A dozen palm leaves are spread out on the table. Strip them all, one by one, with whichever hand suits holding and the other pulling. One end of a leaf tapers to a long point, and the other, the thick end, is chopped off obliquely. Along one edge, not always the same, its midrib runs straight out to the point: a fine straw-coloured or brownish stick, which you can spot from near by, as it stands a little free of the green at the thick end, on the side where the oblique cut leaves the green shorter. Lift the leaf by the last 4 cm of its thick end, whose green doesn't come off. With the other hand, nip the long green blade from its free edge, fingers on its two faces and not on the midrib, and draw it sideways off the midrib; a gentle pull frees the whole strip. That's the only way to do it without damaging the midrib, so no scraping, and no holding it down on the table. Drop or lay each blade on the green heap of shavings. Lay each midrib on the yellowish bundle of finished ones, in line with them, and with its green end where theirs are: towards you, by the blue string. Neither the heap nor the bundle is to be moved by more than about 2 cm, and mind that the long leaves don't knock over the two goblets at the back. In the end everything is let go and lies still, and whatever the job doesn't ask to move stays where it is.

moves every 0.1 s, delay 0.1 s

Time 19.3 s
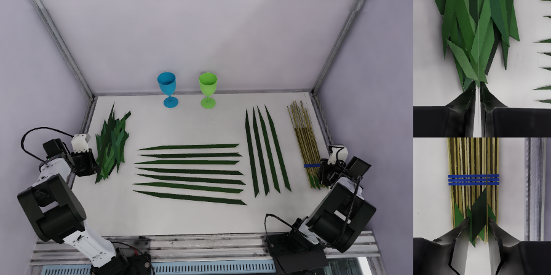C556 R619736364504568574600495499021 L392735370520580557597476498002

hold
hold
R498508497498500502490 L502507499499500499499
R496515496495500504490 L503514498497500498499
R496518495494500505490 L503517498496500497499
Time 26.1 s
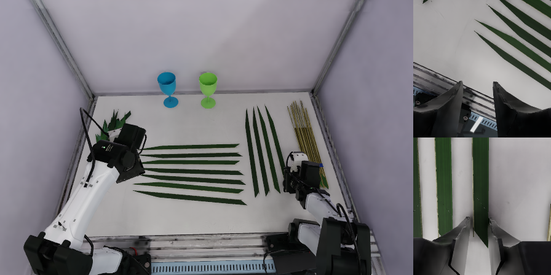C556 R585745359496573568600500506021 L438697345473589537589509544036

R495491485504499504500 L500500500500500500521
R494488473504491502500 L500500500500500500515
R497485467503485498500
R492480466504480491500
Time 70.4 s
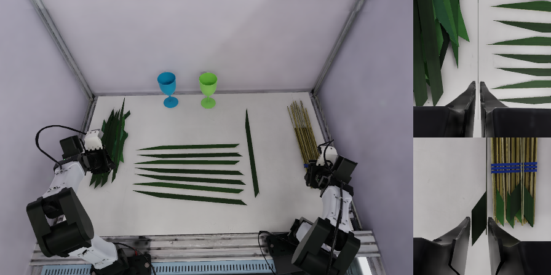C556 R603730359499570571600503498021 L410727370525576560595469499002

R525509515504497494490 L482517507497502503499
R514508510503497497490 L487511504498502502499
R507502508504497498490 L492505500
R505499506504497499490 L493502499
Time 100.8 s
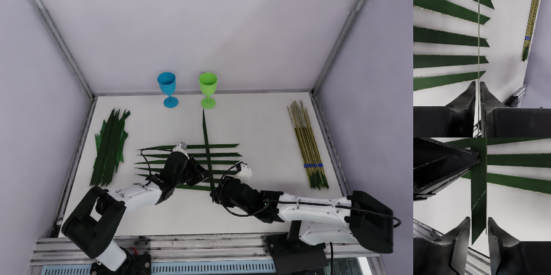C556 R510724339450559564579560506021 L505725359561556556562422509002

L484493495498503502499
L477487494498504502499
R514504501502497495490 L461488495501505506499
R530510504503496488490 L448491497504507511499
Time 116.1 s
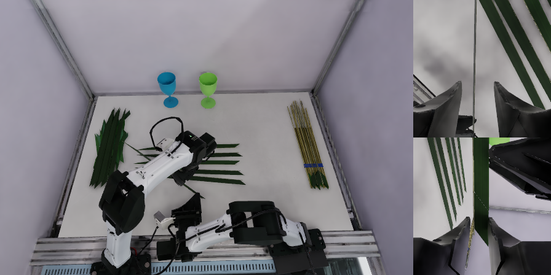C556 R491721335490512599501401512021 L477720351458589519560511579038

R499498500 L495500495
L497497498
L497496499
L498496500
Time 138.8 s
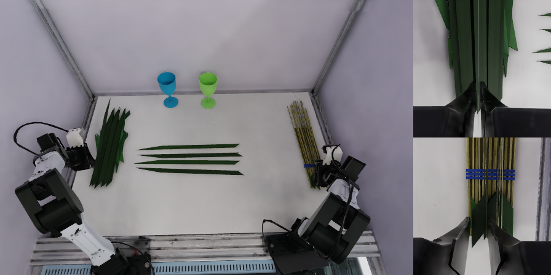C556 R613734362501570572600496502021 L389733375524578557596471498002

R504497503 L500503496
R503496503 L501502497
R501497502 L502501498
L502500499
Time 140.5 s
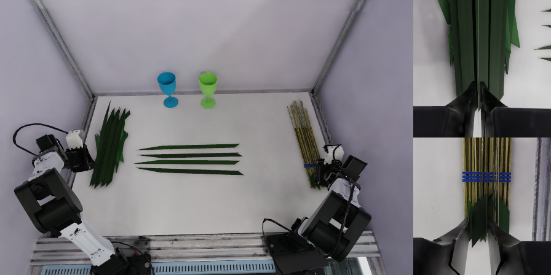C556 R614735363501570572600496502021 L388734374526579555595470499002

R496513496496500504514 L502514498497500497516
R498507497498501502507 L501507499498500498516
R498504498499501501505 L501502500499500499514
R499504498
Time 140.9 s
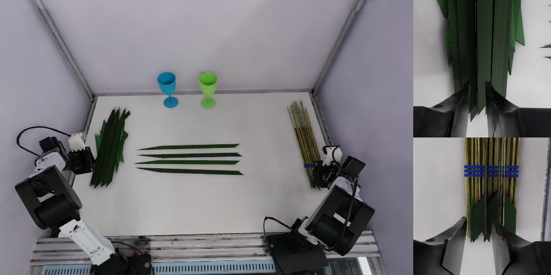C556 R613738362499572569600500502029 L389738373528580553595468500017

R499504498
R498504498
R498504498
R497506492491501502500 L500501500500500500510
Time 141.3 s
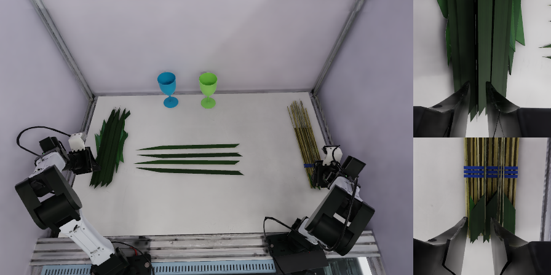C556 R613738362499572569600499502027 L389739373528580552595467500017

R496509486483502503500 L500500500500500500510
R494505488479501503500 L501498500500500500509
R495498493479500502500 L501497499
R488487497486494500509 L505487497499500498509
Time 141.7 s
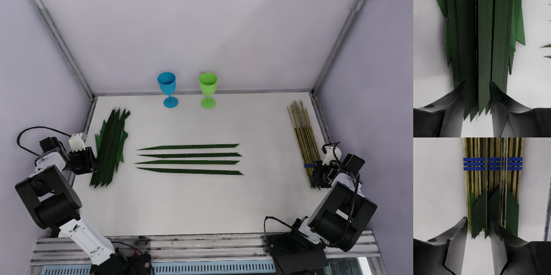C556 R613739361497579562600502502027 L389739373528581552594467500028

R482481496491489499509 L508478495498499498508
R467480496496480499507 L520464493498498497506
R457477499501472498500 L531453492499497496500
R447478504504465497500 L545446489500496496500
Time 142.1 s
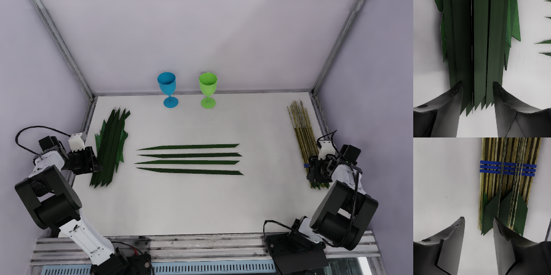C556 R607735362491583555599503512035 L391736371530582549593464502036

R441481507507461498500 L556444489502496496500
R436486507506460500500 L564454483500495495500
R435490506506459501500 L569468476497494493500
R433494505506459502500 L569479474495493492500
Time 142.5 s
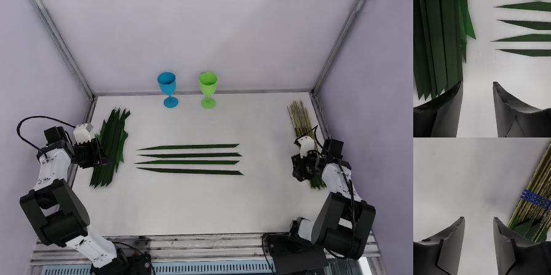C556 R592732365475580554591499542035 L403721371531579553593463500036

R432496506507459502500 L568483474494492492500
R431499507506459503500 L565485475495491493500
R430501510506459504500 L564486477496491494500
R428502513507460504500 L563488478496491495500
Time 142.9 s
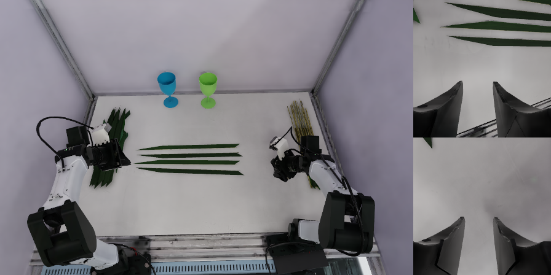C556 R569733366451578540563499578035 L429712364538577551589455502036

R426503514508460505500 L562489481498490495500
R426506513507463505500 L557491483499491496500
R428509512506466506500 L552493484499491497500
R440509511505474505500 L540495488500492498500
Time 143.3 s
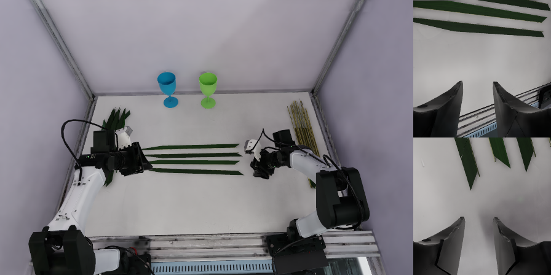C556 R550736368438575522533499594035 L448708357542576549587450503036

R451508509504480504500 L531498491501493499500
R467503506503487503500 L518501494501494500500
R477500504502490503500 L509502497502495501500
R486498502502494503500 L502502499502495501500
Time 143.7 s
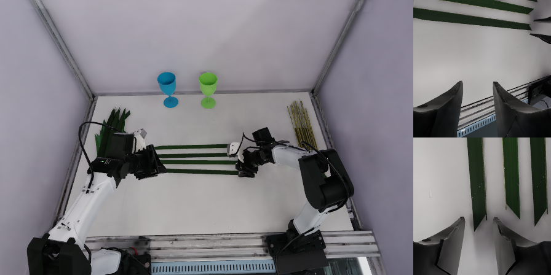C556 R534741370433574508511498599035 L462706353545576547585448504036

R490497501501495502500 L499502500503496501500
R492496500501496502500 L497502501503496501500
R494496499500496502500 L497502501503496502500
R494496500500496502500 L497503500503497502500
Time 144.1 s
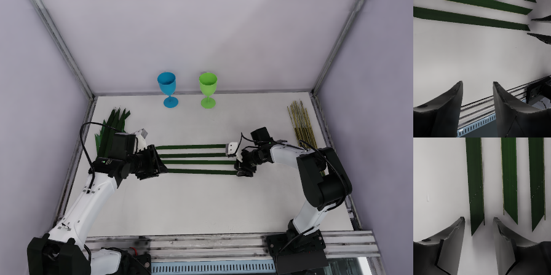C556 R533742371432573508509497600035 L463706353544576547585447505036

R494496499500497502500 L497503500503497502500
R495497499500497501500 L497502500503497501500
R497498497 L498500501502498501500
R498499497 L499500502
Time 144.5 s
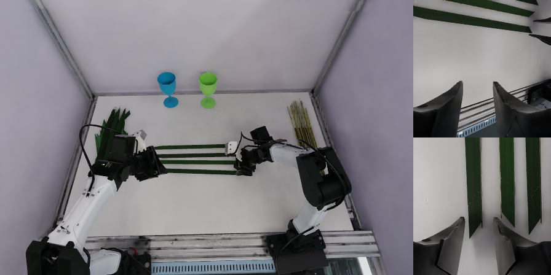C556 R532741371431572508508497600035 L462706352543576549585448506036

R500500497
R501501497
R501501498
hold
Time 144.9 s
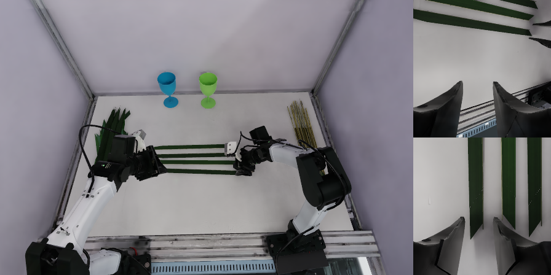C556 R531740371431572507506497600035 L462706353542575551586449506036

hold
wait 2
R501505499499501499500
R502509498497501499500
R503512497496501498500
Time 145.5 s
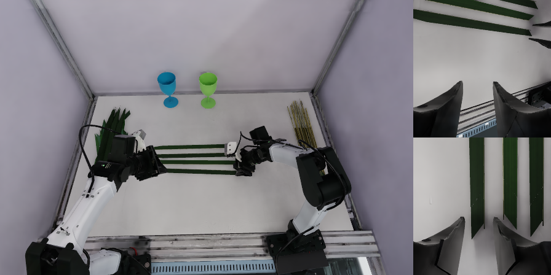C556 R531741371431572506506498600035 L462706353542575551586449506036

R503513497496501498500
R503510498497501499500
R502508498498501499500
R502508498498501499500
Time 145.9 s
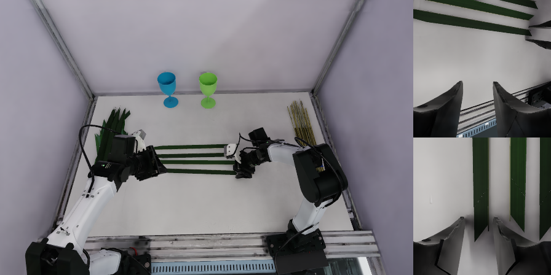C556 R532744369432573503506501600035 L462706353542575551586449506036

R502508498497501499500
R503510498497501499500
R503511497496501498500
R504511496497501498495
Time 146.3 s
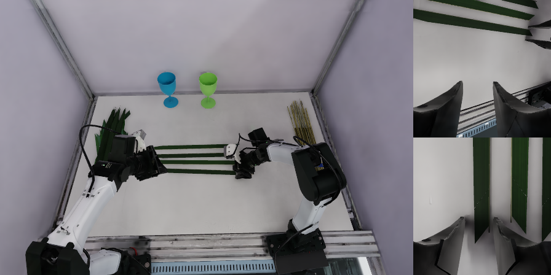C556 R531745369432573502506503600035 L462706353541575551586449506036

R505511496497501498495
R506511495497501497493
R506511494496501497493
R506511493496501497493
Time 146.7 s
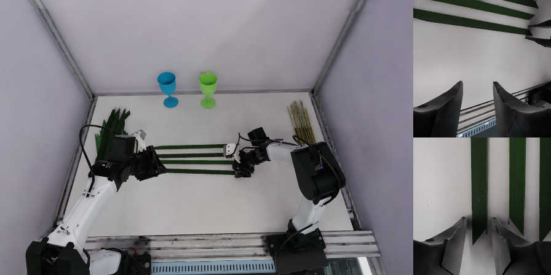C556 R531745370432573502505502600029 L462706353541576551586449506036

R506511493496502497493
R506511492496501497493
R506511491496501497493
R506511491496501497493
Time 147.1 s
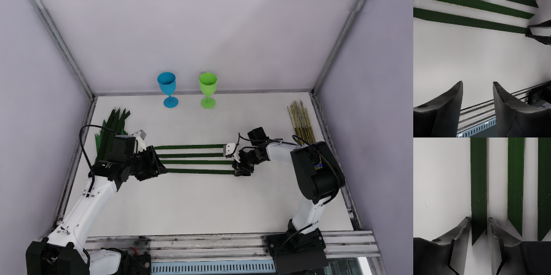C556 R531745371431573502505502600021 L462706353542576550586449506036

R506511491496501497495
R506511491496501497495
R506497493498501504506 L505499503501499498521
R505483494500500512500 L510499506502498496521
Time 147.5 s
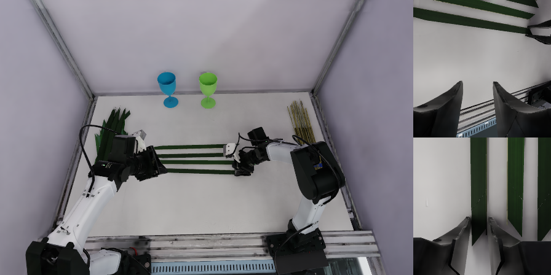C556 R531745371431573502505502600021 L462706353542576550586449506039

R500471489493508513500 L517500508503498493515
R495459485486517511500 L522501510504497491500
R485451490488529509500 L526504510503497489500
R478449495491538508500 L528505511503497488500
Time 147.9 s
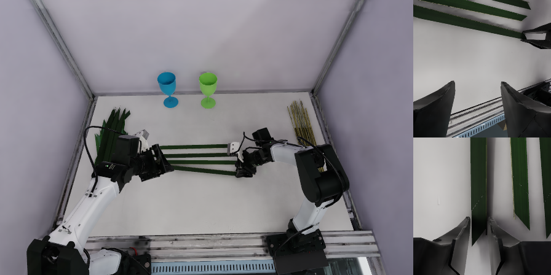C556 R532741368427568503513510599021 L466707354545573552583444506056

R477459490492542507500 L529504512504497487500
R478468492492545505500 L530503512504496487500
R482475494491547505500 L530502512504496487500
R484478496491549506500 L530501512505497487500
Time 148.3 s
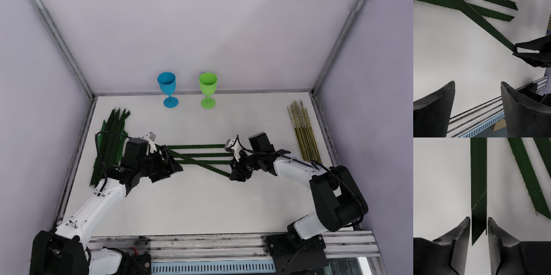C556 R525731360428567518542522588021 L475709355551568552577436508056

R485479496492549508500 L529502512505496487500
R486479496493549510500 L529503512505496488500
R485478497494549513500 L529503511505496488500
R485478497495549516500 L528503513505496489500
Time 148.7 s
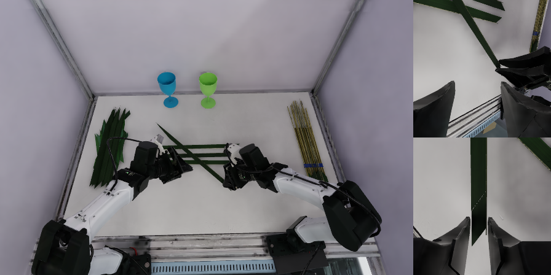C556 R519730352437570534570532564021 L484712356557562553570429508056

R485479496496548519500 L525505513505496491500
R485479496496548521500 L524505513505496492500
R486478496497544523500 L523508512505496494500
R486478497499540524500 L523510510504496495500
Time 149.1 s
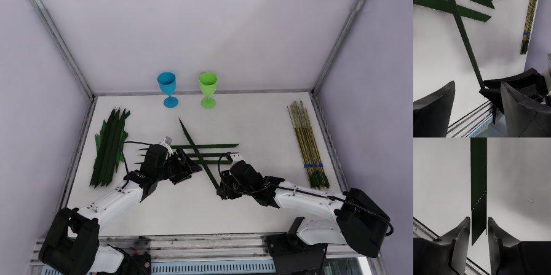C556 R515729344445570545583541537021 L491715357562558553564424508056

R489479499501532521500 L519510509504496497500
R490480501502526519500 L515509509504496498500
R492480506504519516500 L514509509504496498500
R495482508505513513500 L515510510504496499500
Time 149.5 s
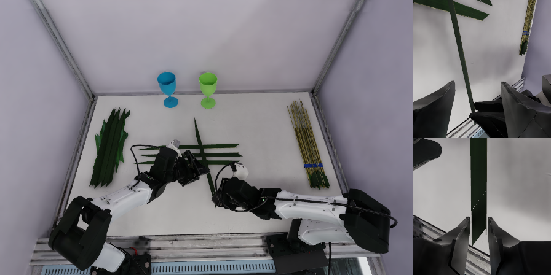C556 R511729337450567555584553512021 L499720357563556553562422508056

R497482511506510510500 L515511508503496499500
R496481512507508509500 L513511507503497500500
R496481512507507509500 L509505507504497499495
R496481512507507509500 L505501508504497499495
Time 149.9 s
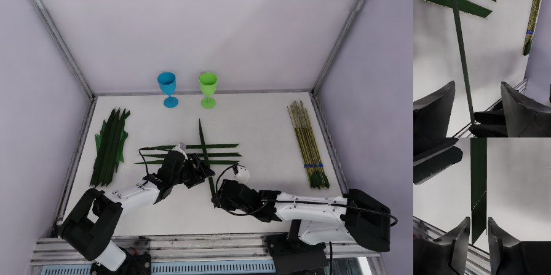C556 R511729336451566556583555508021 L503725357563558552563423509056

R496482513507507508500 L503497508504497499493
R497482513507507508500 L501496507504497499493
R497483511506505507500 L501495507504497499493
R498488508504504505500 L500495507504497499493
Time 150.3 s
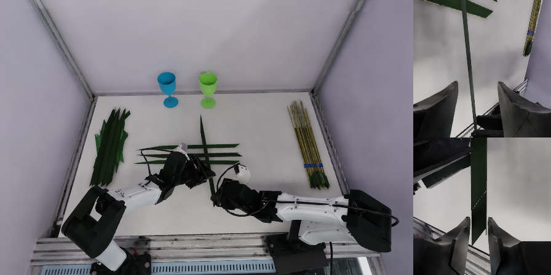C556 R510727337450564559582557507021 L504726357563557552563423509048

R499494505502502502500 L500496507504497499493
R500500502 L500496506504497499493
R501502500 L500496505503498499495
R501503499 L499499503
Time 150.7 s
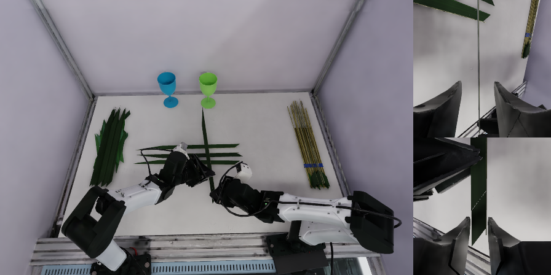C556 R510724339449558563579561507021 L505725358563556554562422509039

R501503499
R500503499 L499502500
R500503499 L499502499
R500503499 L499502498
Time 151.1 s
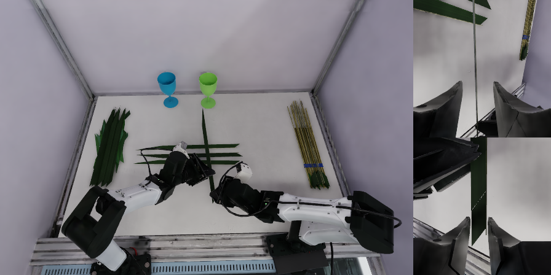C556 R510724339449558564579561507021 L505725359563554556561421507037

R500502499 L499502499
R500502498 L499502499
R500501498
hold
R500501499500500500490 L500502499499500501482
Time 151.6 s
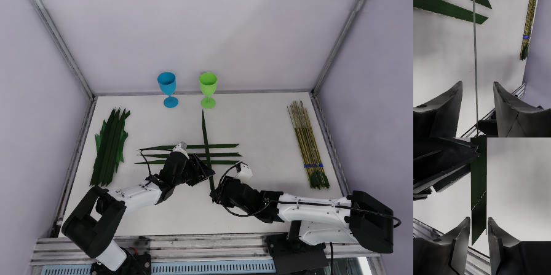C556 R510724339450559563579561506021 L505725359563554556561421508037

L500502499499500501482
L500502499499500501469
L500502500499500501481
L500501500499500501489
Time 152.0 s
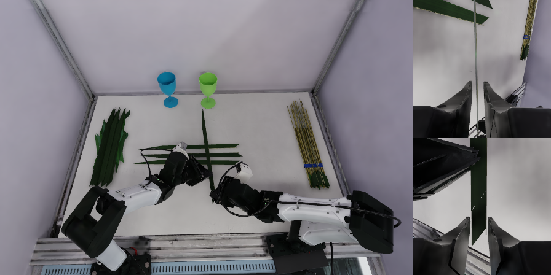C556 R510724339450559564579561506021 L505725359562555556562422508007

hold
hold
hold
L496498499
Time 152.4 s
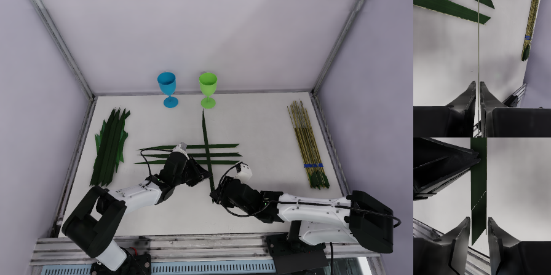C556 R510724339450559563579561506021 L504726359562556555562422509002

L493497497499502501499
L485491496499503502499
L477485495500504502499
R514502503501498495490 L462485496502505506499
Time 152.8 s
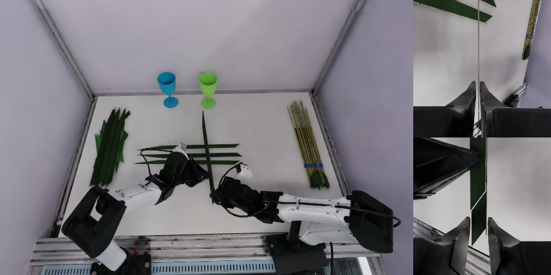C556 R510725339450559563579561506021 L504726358562556555562422510002

R530507505503496488490 L450488499505507510499
R552508509503495484490 L436493501507507513499
R565507511504494481490 L429496501507508514499
R573504513504492481490 L427497498507509514499
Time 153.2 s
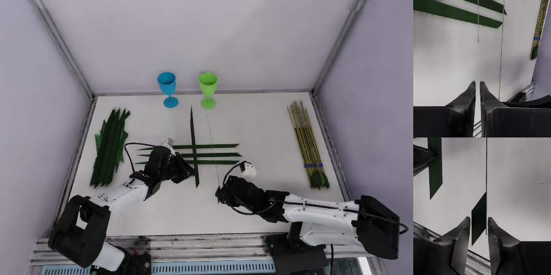C556 R517725341453560564583556509021 L488723361558561555568428508002

R575505511504490480490 L427497496506510513499
R576506511504490480490 L429496497506510513499
R574506510504488481490 L430495499506510513499
R572504512504488481490 L432491503507510513499
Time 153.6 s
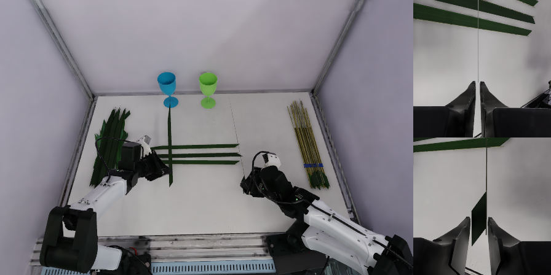C556 R541722349463561570590543510021 L463725362549567555578438506002

R570502514505488482490 L432486508509510513499
R570501513505489481490 L432487510508510513499
R568497515506489482490 L431493510506509513499
R570493518507490481490 L431499509504509513499
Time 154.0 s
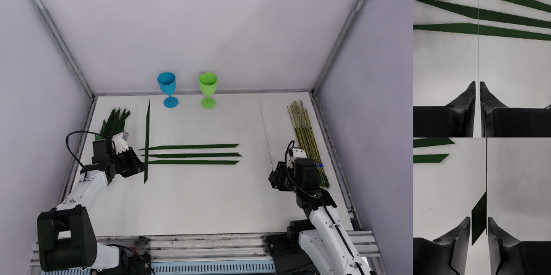C556 R569724355479565573597526505021 L439723366541571558586448502002

R573489523508491481490 L431502508503508513499
R575490525508492480490 L431503509503508513499
R578490527509493480490 L430503511503507513499
R574494525508494481490 L434506512503506511499
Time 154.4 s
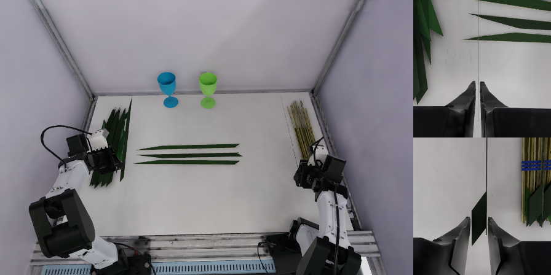C556 R591728357491570571599512501021 L419725369533575557591459501002

R572496524508495482490 L439509513503505510499
R555500520507495487490 L454512510502504507499
R542503517506496491490 L466512508502503505499
R525500514506496495490 L480508505501502503499
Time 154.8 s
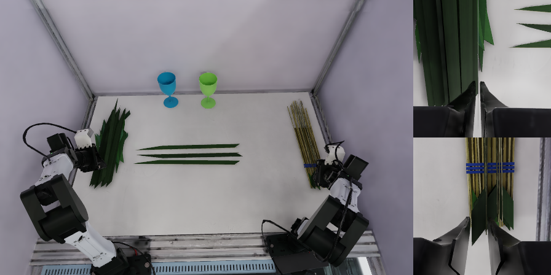C556 R614733360502573569600498499021 L398731372527579556595468500002

R515498513505496497490 L487504505
R509492512506497498490 L491498506503501501499
R507489512506497499490 L492494506504501501499
R506487511506498499490 L492492507504501501499
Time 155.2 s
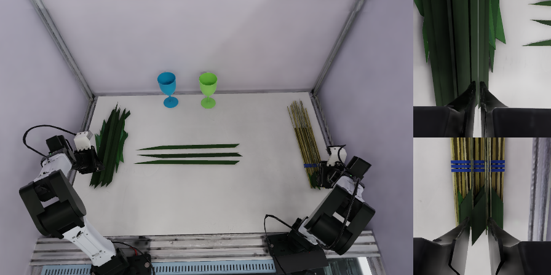C556 R617737360503574568600496500021 L396735372527580554595468500002

R505488510506498499490 L493492507504501501499
R505488510506498500490 L494492507504501501499
R505488510506498500490 L495493506503501501499
R504489509505498500490 L496494505503500500499
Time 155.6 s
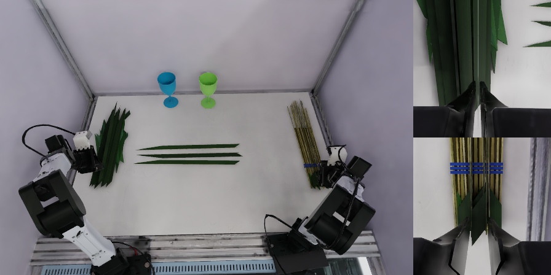C556 R618736361503572569600496500021 L395734373526580554595469499002

R502492507504498500490 L497495504
R499497503 L500498502
L501498501
R499501499 L502499501
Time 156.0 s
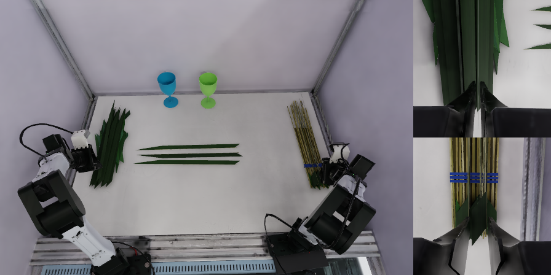C556 R619733363502569572600495502021 L393733373526579556595470499002

R500502499 L501499501
R500502498
R500502498
hold
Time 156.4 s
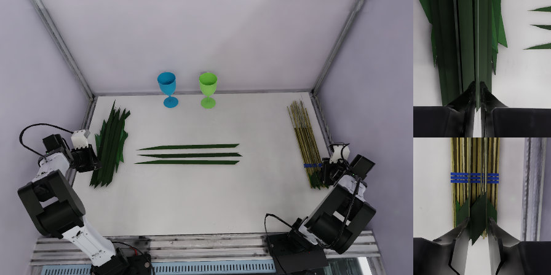C556 R619733363501569572600496502021 L394733373527578556595469499002

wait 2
R498508498497500502490 L501507499498500499499
R496515496495500504490 L502514498496500498499
R496518495494500505490 L502517497496500498499
R496517495494500504490 L503518497495500498499
R497510497496500502514 L502511498497500499516
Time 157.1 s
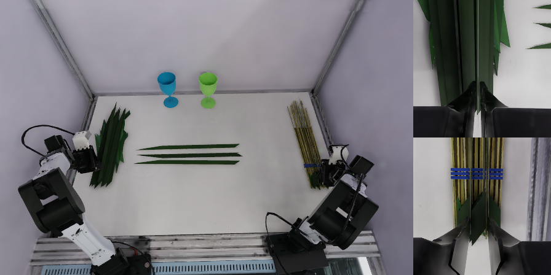C556 R618737363499571570600499502021 L394736373528579554595467499002

R498505498498500501507 L501506498498500499516
R499503499499500500505 L501503498499500500514
R499502499 L501502499
R499502499 L501502499
